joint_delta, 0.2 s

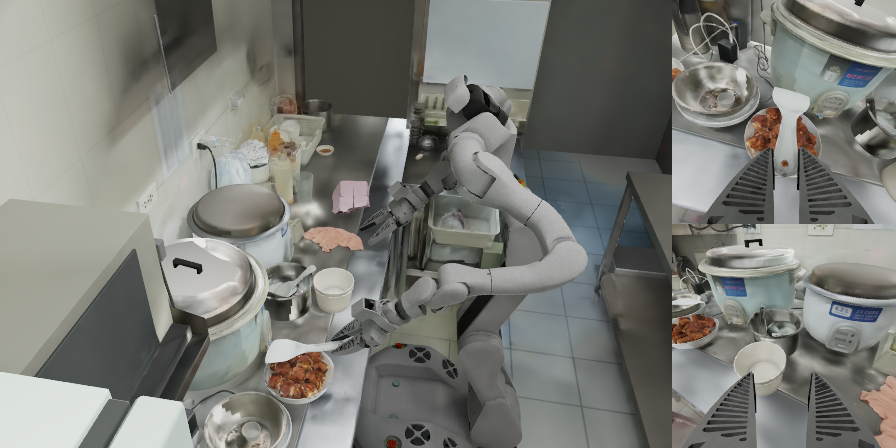R joints -118 -64 -7 -155 33 -14 -35, 273 -94 222, 74 35 -58, 43 -90 1, 74. L joints 117 23 -44 -140 -61 41 0, 305 412 196, 71 -6 -70, 14 -97 22, 32. Camera 134 1563 1402, 12 -82 -56, -99 -15 0

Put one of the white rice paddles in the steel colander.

R500500500500500500500501 L482530471559489508462494
